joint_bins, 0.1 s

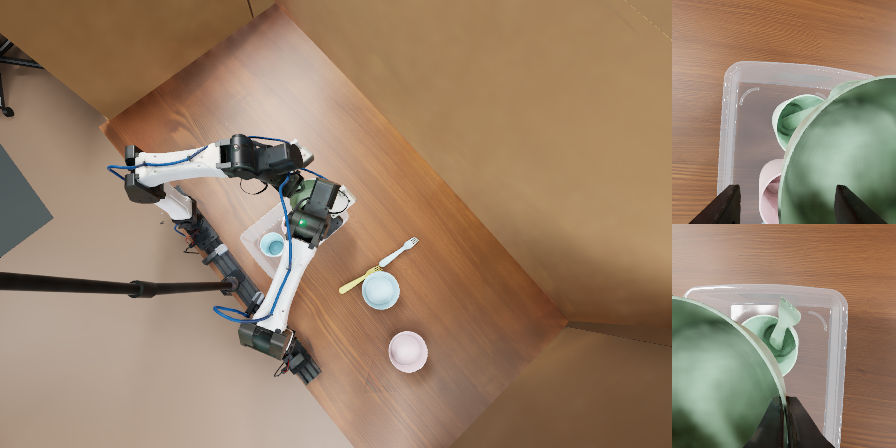R joints 30 95 97 -68 0 28, 332 -58 235, 32 21 -92, 4 -98 -20, 3. L joints -33 93 96 -69 -3 -39, 320 57 247, 35 -17 -92, 10 -97 22, 43. Camera 204 -263 1168, 14 17 -98, 77 -64 0

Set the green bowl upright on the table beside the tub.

128 128 128 128 128 128 0 128 128 127 129 128 128 115
